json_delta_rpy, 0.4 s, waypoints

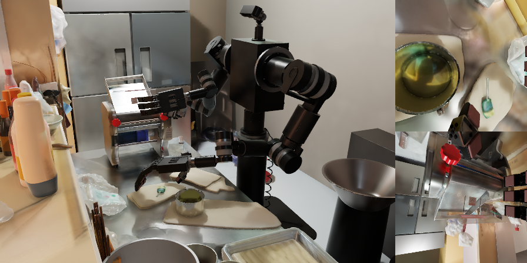R 498 -167 358, 44 -19 -88, 76 -44 47, 91, tips -30 88 165, 10 185 207, 6 212 184, 7 229 152. L 552 232 117, -4 -86 -51, -90 -20 40, 118, tips -31 -92 165, 55 -218 211, 52 -244 185, 48 -261 153. Camera 948 1676 922, -32 -88 -34, -94 34 0

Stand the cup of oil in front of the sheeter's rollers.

{"right": {"position": {"x": 0.1, "y": 0.0, "z": 0.1}, "rotation": {"roll": 0.0, "pitch": 0.0, "yaw": 0.1}, "thumb": {"thumb_x": 0.3, "thumb_y": 0.0, "thumb_z": 0.2}, "index": {"index_x": -0.6, "index_y": -0.2, "index_z": -0.2}, "middle": {"middle_x": 0.0, "middle_y": -0.1, "middle_z": -0.1}, "ring": {"ring_x": 0.1, "ring_y": 0.0, "ring_z": 0.0}}, "left": {"position": {"x": -107.1, "y": 115.4, "z": 3.4}, "rotation": {"roll": 7.4, "pitch": -8.5, "yaw": 5.2}, "thumb": {"thumb_x": 0.0, "thumb_y": -0.2, "thumb_z": -0.3}, "index": {"index_x": -0.3, "index_y": 0.1, "index_z": 0.0}, "middle": {"middle_x": -0.3, "middle_y": 0.2, "middle_z": -0.1}, "ring": {"ring_x": -0.3, "ring_y": 0.1, "ring_z": 0.0}}}
